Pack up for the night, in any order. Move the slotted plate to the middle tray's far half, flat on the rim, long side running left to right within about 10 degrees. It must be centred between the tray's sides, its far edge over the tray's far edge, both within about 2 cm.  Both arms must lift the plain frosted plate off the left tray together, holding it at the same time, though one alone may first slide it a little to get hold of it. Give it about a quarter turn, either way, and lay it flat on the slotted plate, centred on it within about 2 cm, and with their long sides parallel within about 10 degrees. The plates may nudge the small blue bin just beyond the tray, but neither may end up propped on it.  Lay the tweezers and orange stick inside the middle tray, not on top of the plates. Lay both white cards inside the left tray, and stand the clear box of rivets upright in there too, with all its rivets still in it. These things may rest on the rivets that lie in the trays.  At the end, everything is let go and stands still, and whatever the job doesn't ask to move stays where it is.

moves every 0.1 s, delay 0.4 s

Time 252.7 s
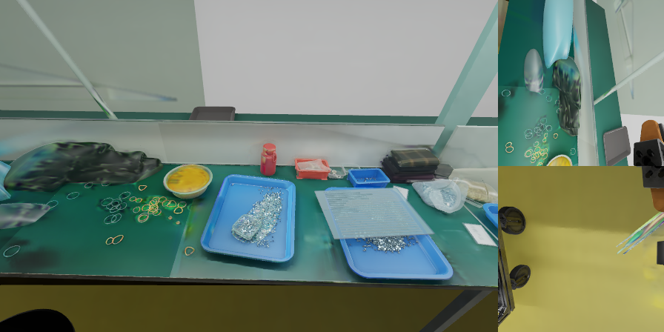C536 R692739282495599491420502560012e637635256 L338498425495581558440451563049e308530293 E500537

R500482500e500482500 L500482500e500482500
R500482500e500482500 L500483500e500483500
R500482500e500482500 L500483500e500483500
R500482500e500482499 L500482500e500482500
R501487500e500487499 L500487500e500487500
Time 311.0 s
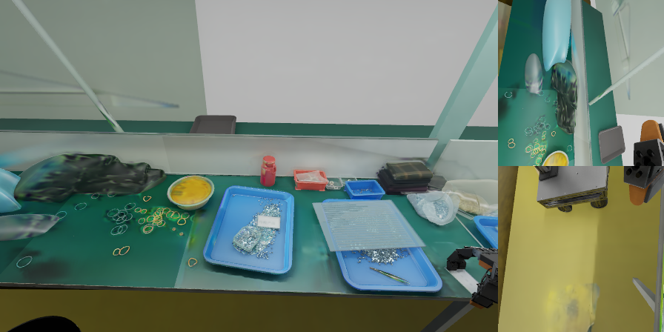C537 R663678334476592470440462430109e699561269 L333497424495581558440451563049e304530291 E500537

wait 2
R498500495500503500500
R496500490500505500500
R494501485500508500500
R494501482500510500500
R493501481500510501500
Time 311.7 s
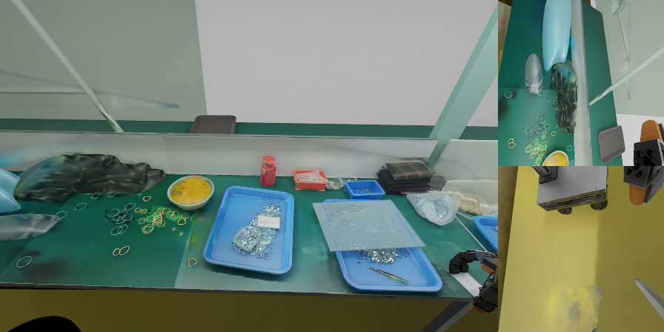C537 R663678332474592471438461432109e699562267 L333497424495581558440451563049e304530291 E500537

R493501481499509501500
R494500484499508501500
R495500487500507500500
R497500493500504500500
R499500498
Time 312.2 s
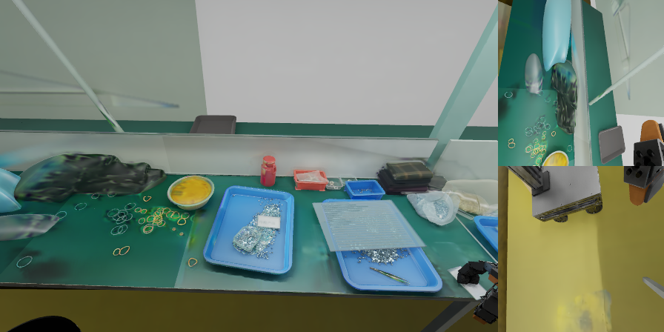C537 R660678324471592476428462442109e698568259 L333497424495581558440451563049e304530291 E500537

hold
hold
hold
R500495503
R500490506
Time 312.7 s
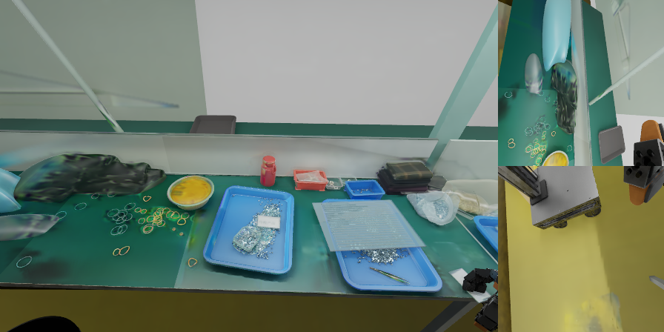C537 R659678319468592478423462449109e697570254 L333497424495581558440451563049e304530291 E500537

R505488515500495500500
R509487523500490500500
R517491530500485499500
R522495534500480499500
R522498532501481498500
R519500530501484498500
R511505518500491499500
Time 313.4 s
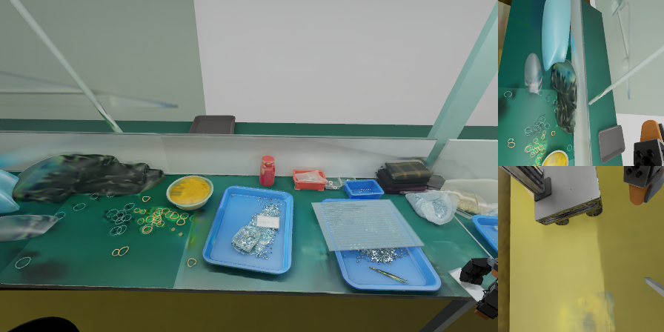C537 R661673327470592474430460441108e699562262 L333497424495581558440451563049e304530291 E500537

R504510506
R500511501
R500509501
R500505501
hold
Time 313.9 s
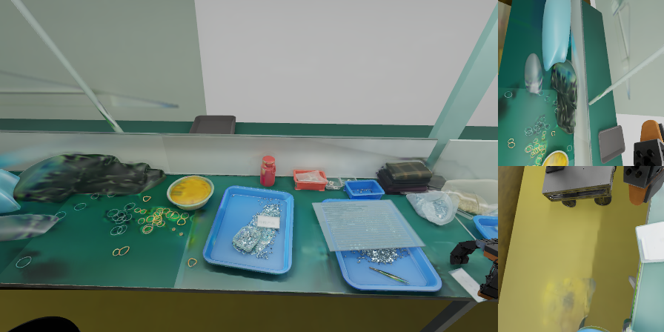C537 R669675340478592467447461425108e698554275 L333497424495581558440451563049e304530291 E500537

hold
hold
hold
hold
hold
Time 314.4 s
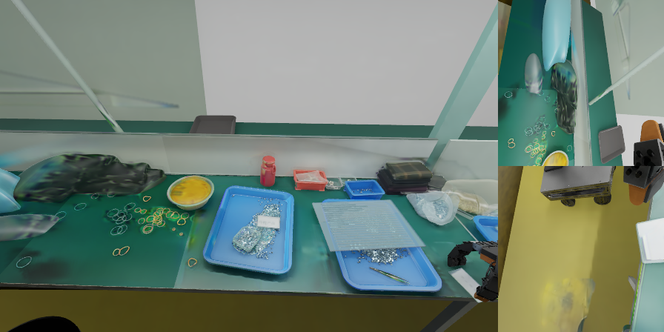C537 R669678340478592468447461425108e699559273 L333497424495581558440451563049e304530291 E500537

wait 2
R499500496500501500500
R498501493500503500500
R496501490500505500500
R495500487500505500500
R494500487500505501500
R494500487500506500500
R495500489500505500500
R495500492500504501500
R498497498
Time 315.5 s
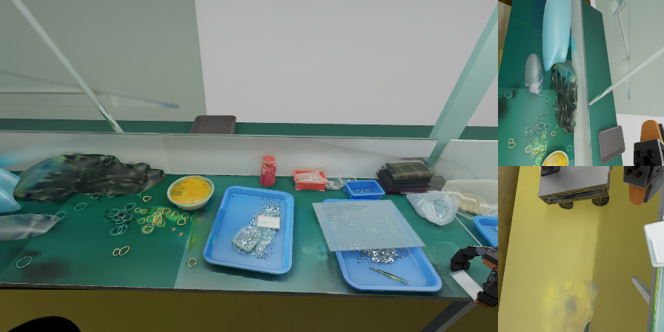C537 R668678336476592470442462428109e699559270 L333497424495581558440451563049e304530291 E500537

R499493504
R500488509
R500484511
R500485509
R500487508
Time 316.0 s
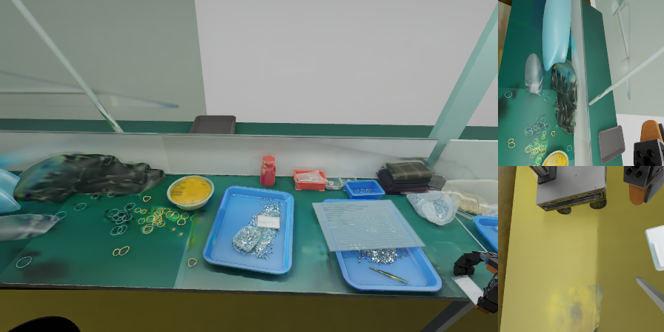C537 R666677332474592471437461433109e699560267 L333497424495581558440451563049e304530291 E500537

R500492504
R500498501
hold
hold
hold
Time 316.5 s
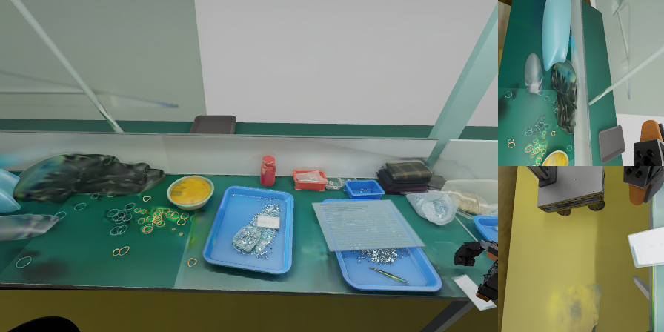C537 R665670337474592471437461433109e699554271 L333497424495581558440451563049e304530291 E500537

hold
R502499505499504501494
R503499510499509502494
R503498518499516503493
R505498524498522504493
R504497526498524505493
R503497526498524506493
R502497521498524506492
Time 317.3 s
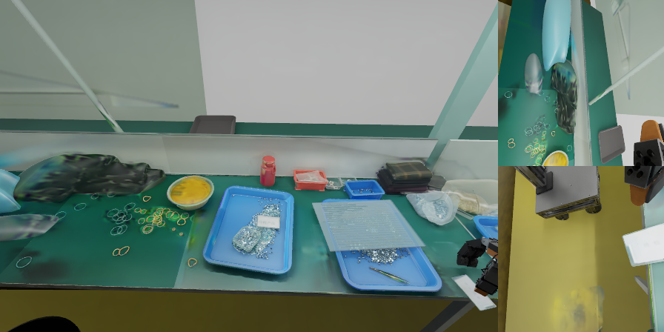C537 R668670341469591474428459443095e699557270 L333497424495581558440451563049e304530291 E500537

R503498517498524505494
R502500509498523506493
R502500503499523506493
R503501493498524505493
R503503485498524505493
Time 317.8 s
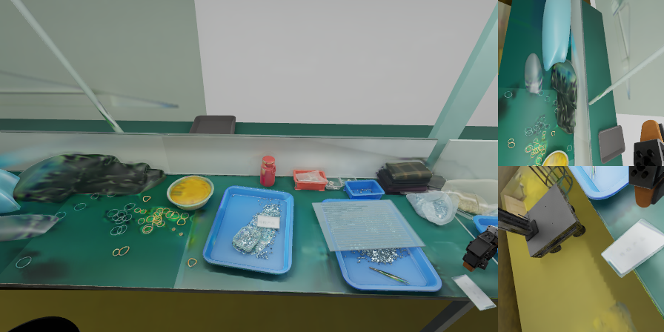C537 R672669352454588487415452480079e698571269 L333497424495581558440451563049e304530291 E500537

R504504478498523505493
R504505472497523505493e488530488
R505505470497523504493e486531486
R504505471498523505494
R502504479498517504500
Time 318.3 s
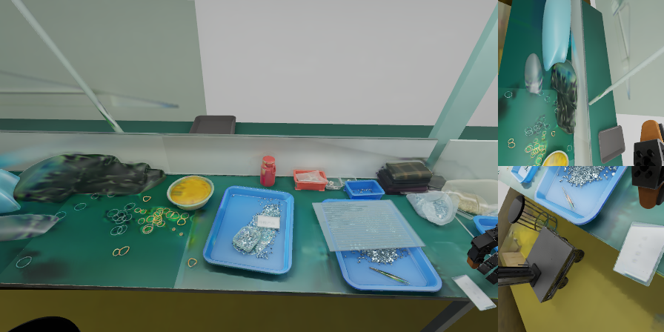C537 R675671346444582510422443526057e692589269 L333497424495581558440451563049e304530291 E500537

R501503486499511502500
R501501493500505501500
hold
hold
hold
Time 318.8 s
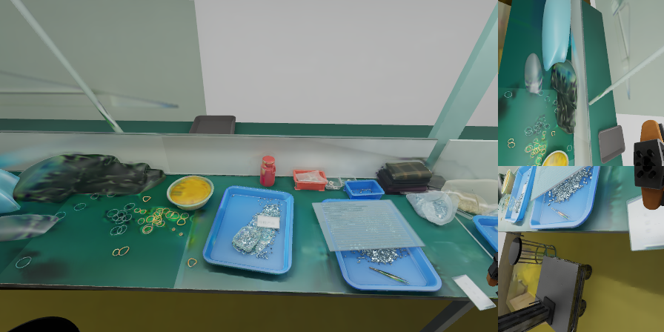C537 R678673334445579526439441553049e687600265 L333497424495581558440451563049e304530291 E500537

hold
R501507501500505500500
R502513501500510500500
R500518501500509500500
R500523502500507501500
R500520501500504501500
R500515500
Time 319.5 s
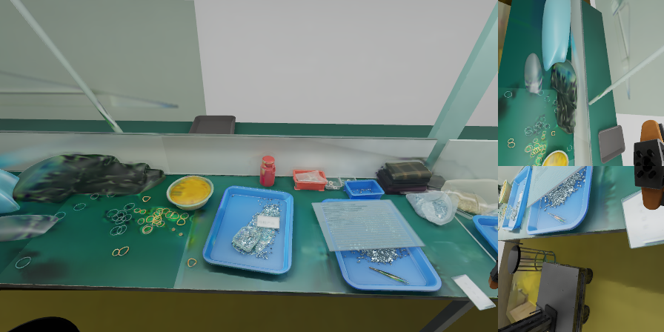C537 R678675333447579531444440558049e685603265 L333497424495581558440451563049e304530291 E500537

R500512499
R500509499
R498505500
R496502501
R495500501500499500488e494507500
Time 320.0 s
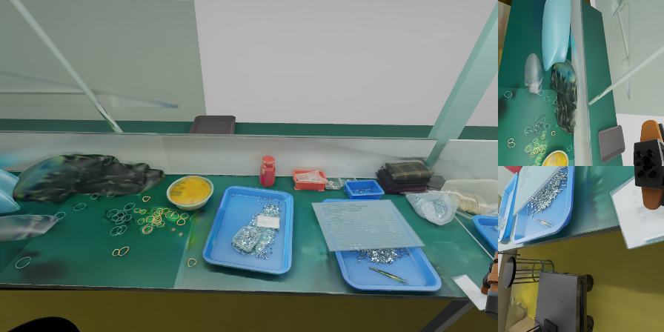C537 R679685333449579535450440562049e681609266 L333497424495581558440451563049e304530291 E500537

R494499501500499500488e493507500
R496500501500501500491
R499500500500500500491
hold
hold
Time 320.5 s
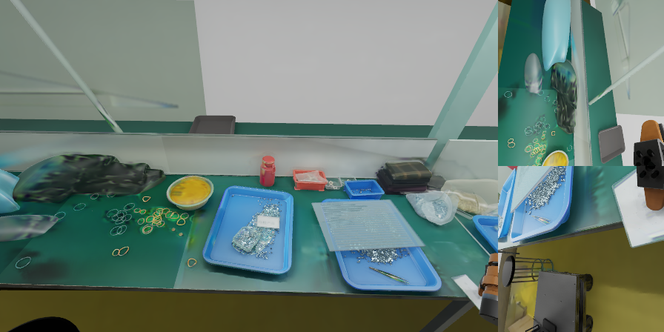C537 R677687333449579535449440562037e679611266 L333497424495581558440451563049e304530291 E500537

hold
R500499500500500500486
R500499500500500500486
R500499501500500500489
R500498500500500500489
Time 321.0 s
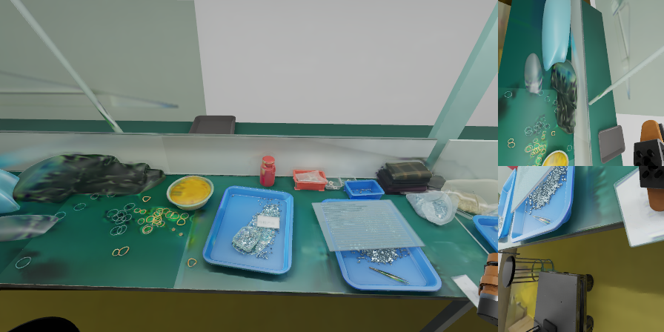C537 R676687333449579535449440562027e678612266 L333497424495581558440451563049e304530291 E500537

hold
hold
R500495500
R500491500
R500486499
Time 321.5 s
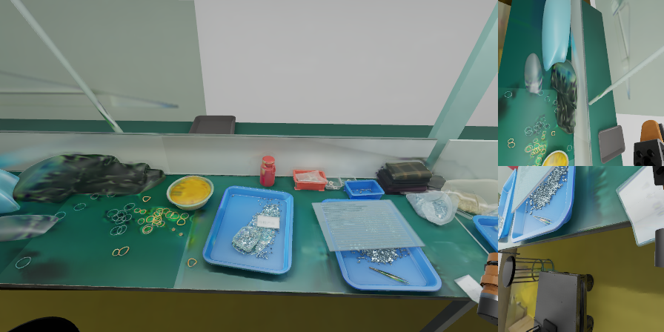C537 R676687333449579535449440562000e678611266 L333497424495581558440451563049e304530291 E500537

R500482499
R505480506
R510478512
R512478516
R513480517
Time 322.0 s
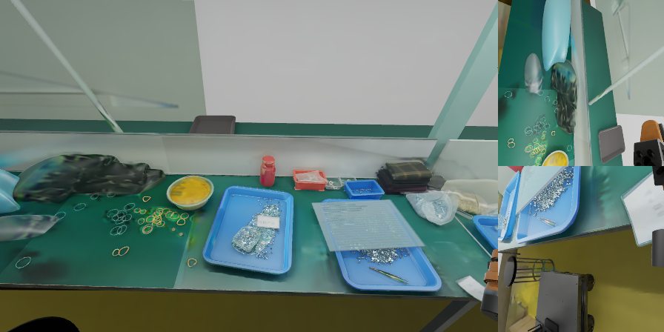C537 R676681333449579535449440562000e680610267 L333497424495581558440451563049e304530291 E500537

R509486512
R505491507
R503496503
hold
hold
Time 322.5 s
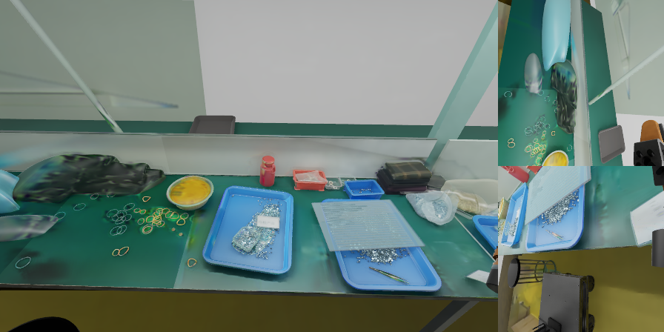C537 R681672340449579534449440562000e682607271 L333497424495581558440451563049e304530291 E500537

hold
R498491502
R497484503
R491476508500499500500
R486469511500498500500
R468479521502490500500
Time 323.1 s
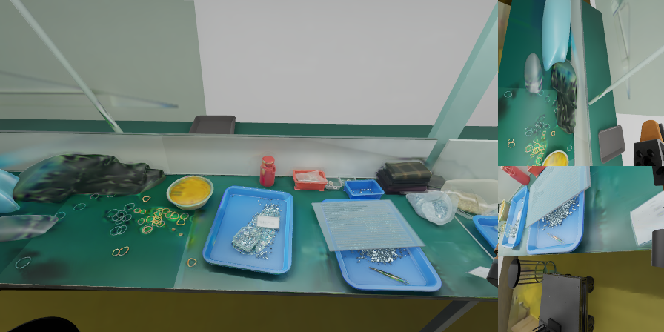C537 R682670341449579535449440562000e683606273 L333497424495581558440451563049e304530291 E500537

R451491529503482500500
R446496529502480500500
R445499530502480501500
R445500530502480501500
R445499530503480500500
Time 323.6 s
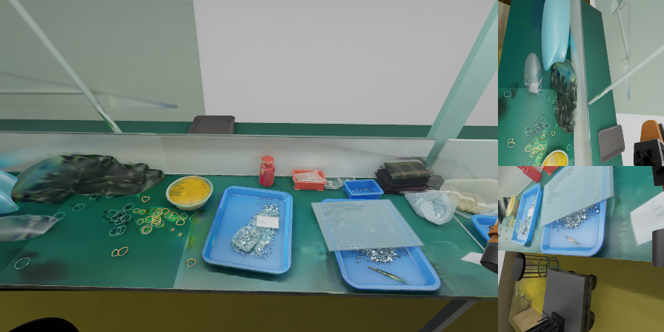C537 R671659348446579529442440555000e680606282 L333497424495581558440451563049e304530291 E500537

R445499530503480500500
R445499529502480500500
R445499529502480500500
R445499528502480500500e475506518
R444499527502479500500e475506516
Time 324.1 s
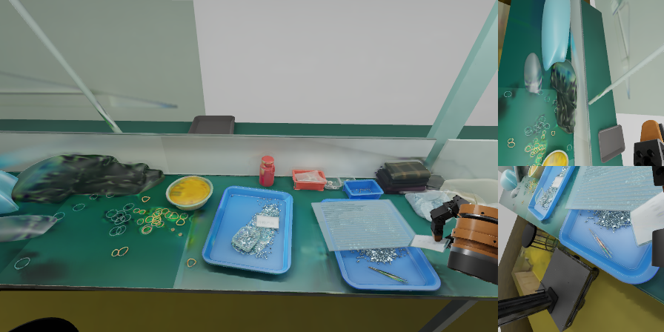C537 R638658366437578507425438523000e669609298 L333497424495581558440451563049e304530291 E500537

R441499525503479501500
R442498523503478501500
R442499521502478500500
R442499519502478500500
R440499518502477501500
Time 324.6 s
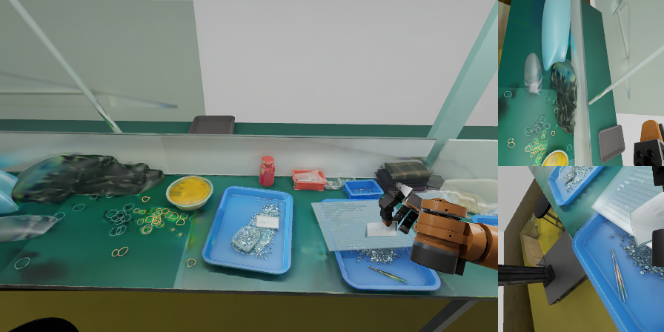C537 R609658380439578486422438492000e657610308 L333497424495581558440451563049e304530291 E500537

R440499516503477501500
R440498514503476500500
R440499512502476500500
R439499511503476501500
R439498511503475500500
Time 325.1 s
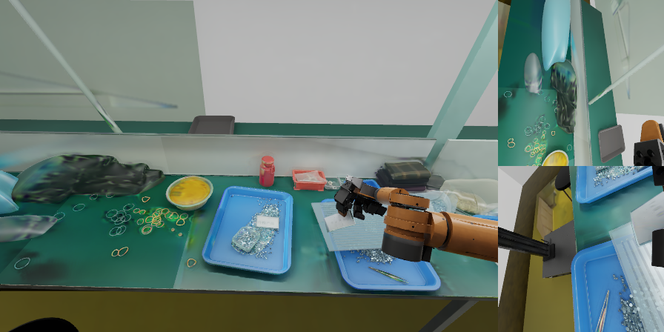C537 R576659391450578463435438456000e646608318 L333497424495581558440451563049e304530291 E500537

R439498510502475500500
R439498510502476501500e456489511
R439498510503476500500e448486508
R452509507502483501500
R468519505501489501500
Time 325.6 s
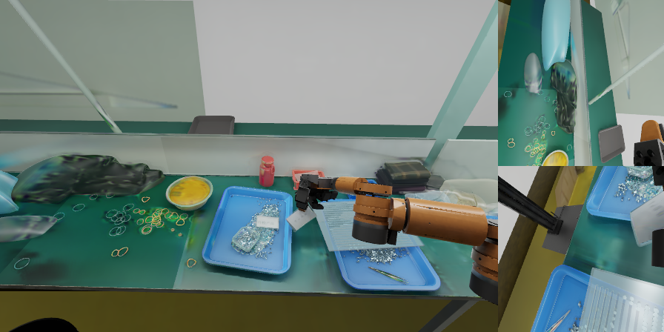C537 R542659397473581447464441428000e630602326 L333497423495581558440451563049e304530291 E500537

R485526501500494500500
R496527501
R500523499
R500517499
R500514499
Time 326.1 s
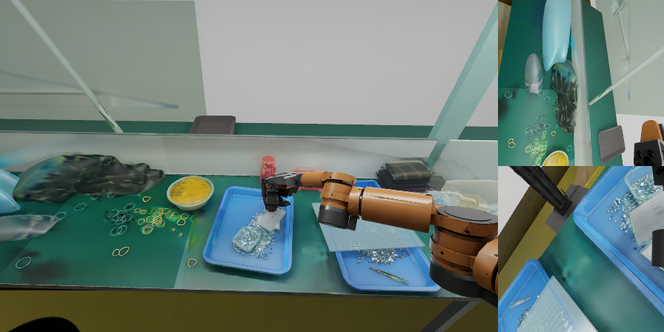C537 R517666401491582444492443418000e606598328 L332497423495581558440451563049e304530291 E500537

R500511499
R500505500
hold
hold
hold
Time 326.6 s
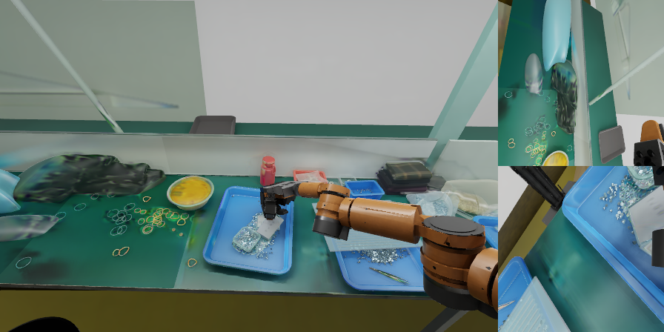C537 R517675401491582444492443418000e599600324 L333497423495581558440451563049e304530291 E500537

hold
R500499499500500500530
R500499499500500500530
R499497501500500500525
R498494502500501500512
R497491504500500500518
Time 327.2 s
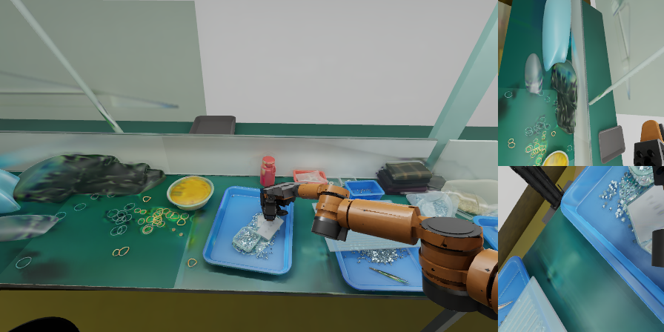C537 R517676401491582444492443418019e598600324 L333497423495581558440451563049e304530291 E500537

R496489506500500500515
R498477503500501500511
R502468499500500500505
R514464494501502500500
R522462487501505500500
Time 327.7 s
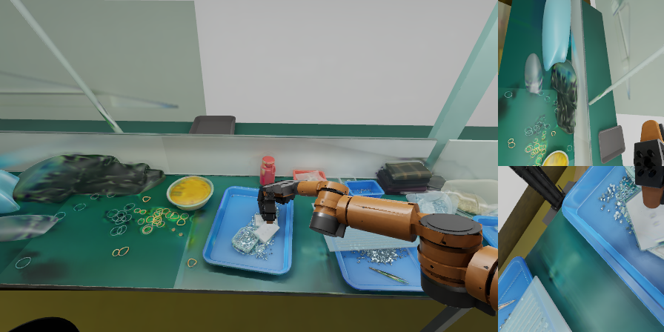C537 R516673402491582444491443418057e599599325 L333497423495581558440451563049e304530291 E500537

R536470481501509501500
R545478475501512501500
R548481473501513500500e546521483
R547480472501513500500e539519481
R543480473500513501500
